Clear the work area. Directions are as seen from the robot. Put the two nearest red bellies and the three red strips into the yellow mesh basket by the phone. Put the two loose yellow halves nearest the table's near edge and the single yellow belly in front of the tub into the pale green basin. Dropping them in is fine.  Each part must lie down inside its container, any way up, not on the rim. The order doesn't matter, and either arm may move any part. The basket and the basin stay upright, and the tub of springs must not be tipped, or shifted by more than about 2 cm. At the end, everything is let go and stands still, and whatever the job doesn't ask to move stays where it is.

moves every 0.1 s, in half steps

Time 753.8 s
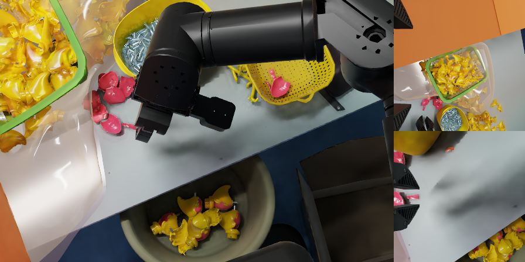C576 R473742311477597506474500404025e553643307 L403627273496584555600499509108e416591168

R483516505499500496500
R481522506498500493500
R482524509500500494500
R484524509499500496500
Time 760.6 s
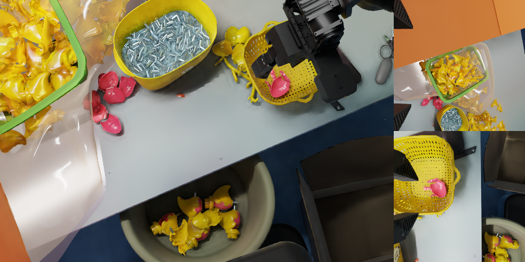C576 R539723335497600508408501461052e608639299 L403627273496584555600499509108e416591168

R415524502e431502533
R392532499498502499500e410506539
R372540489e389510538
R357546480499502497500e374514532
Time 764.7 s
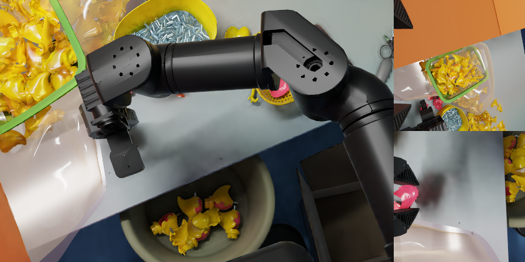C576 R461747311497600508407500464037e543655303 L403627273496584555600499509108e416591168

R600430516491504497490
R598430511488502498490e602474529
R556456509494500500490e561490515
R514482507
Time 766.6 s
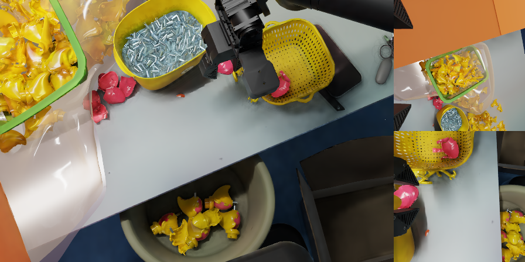C576 R517730338500600503407501464037e586643307 L403627273496584555600499509108e416591168

R664476546496504499490e591482475
R643480528496504501490e579488474
R612484513e561492477
R566490506498504499490e535496485
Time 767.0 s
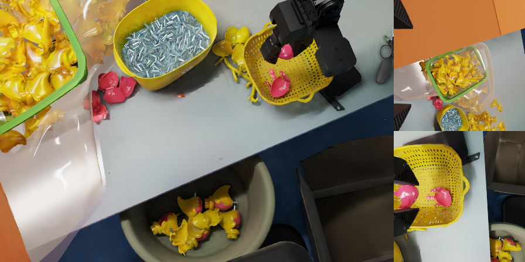C576 R543727343500600501406500466037e601641303 L403627273496584555600499509108e416591168

R525496500e510498495
R504500499
hold
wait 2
R500500500499500502521
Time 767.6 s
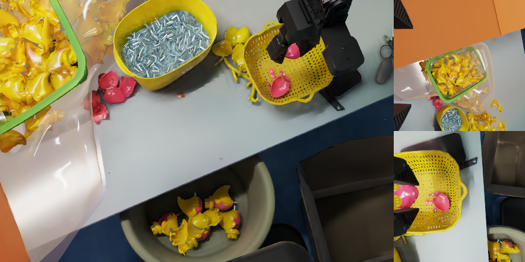C576 R545726343500600500406500466038e603641302 L403627273496584555600499509108e416591168

R499500502499500502521
R503500503500500500519
R502500501500500500508
hold
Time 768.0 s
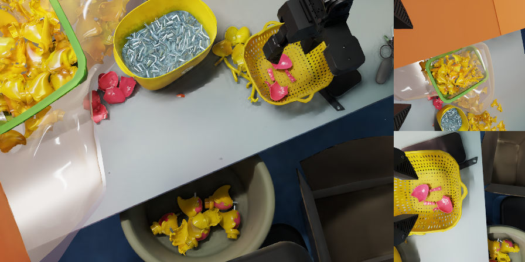C576 R545726343500600500406500466057e603641302 L403627273496584555600499509108e416591168

hold
hold
hold
R502468482500500500540
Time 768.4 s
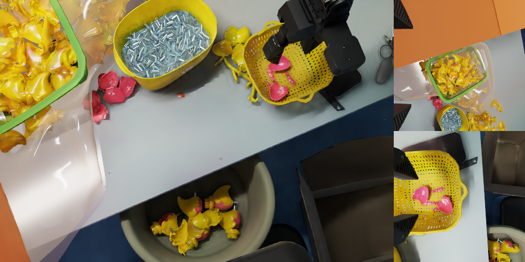C576 R546725342500600500406500466061e604640301 L403627273496584555600499509108e416591168

R506436464500500500540
R504420459500500500540
R506420458500500500523
R502452475502500501512
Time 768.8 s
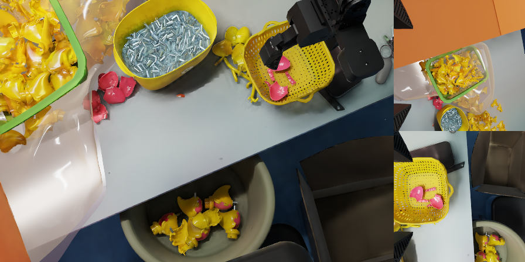C576 R547711334500600499406500466105e610636298 L403627273496584555600499509108e416591168

R500486494
hold
hold
hold
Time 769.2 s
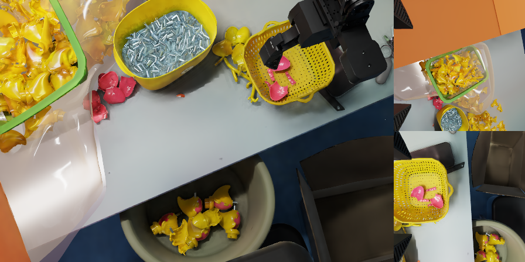C576 R547710334500600500406500466108e611635297 L403627273496584555600499509108e416591168

hold
hold
hold
hold
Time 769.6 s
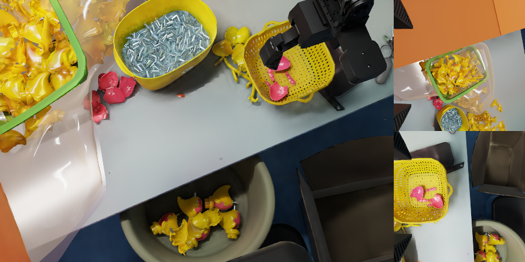C576 R547710334500600500406500466108e611635297 L403627273496584555600499509108e416591168

hold
hold
hold
hold
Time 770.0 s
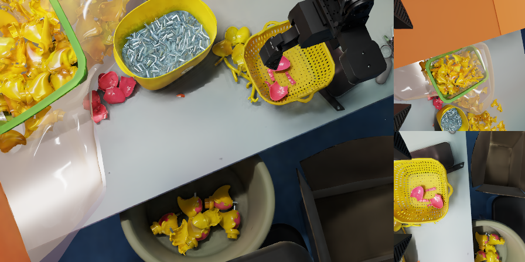C576 R547710334500600500406500466108e611635297 L403627273496584555600499509108e416591168

hold
hold
hold
hold
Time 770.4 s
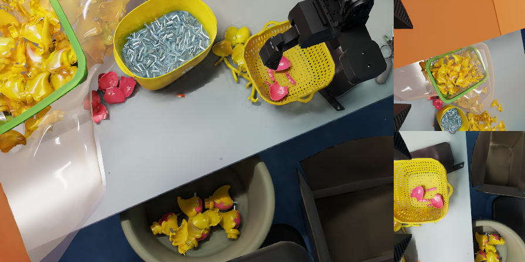C576 R547710334500600500406500466108e611635297 L403627273496584555600499509108e416591168

done
